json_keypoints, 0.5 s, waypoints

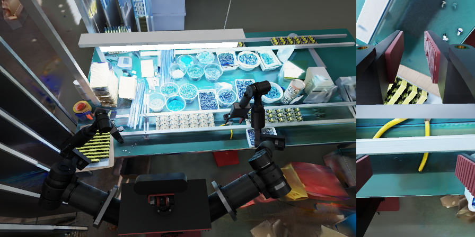R 454 -432 138, 3 1 -100, -1 -100 -1, 86. L 391 307 82, 5 -1 -100, -82 -57 -3, 24. Camera -151 -43 1285, 50 -3 -87, -5 -100 0
{"right": {"points": [450.3, -433.1, 258.2, 454.6, -378.8, 138.9, 453.2, -484.4, 137.6]}, "left": {"points": [384.6, 308.1, 202.1, 372.6, 294.0, 81.5, 408.5, 319.0, 83.0]}}

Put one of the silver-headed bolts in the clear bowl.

{"right": {"points": [450.5, -433.1, 258.2, 454.8, -378.9, 138.9, 453.3, -484.5, 137.7]}, "left": {"points": [331.5, 260.4, 169.6, 310.9, 252.6, 49.6, 351.3, 267.8, 49.5]}}
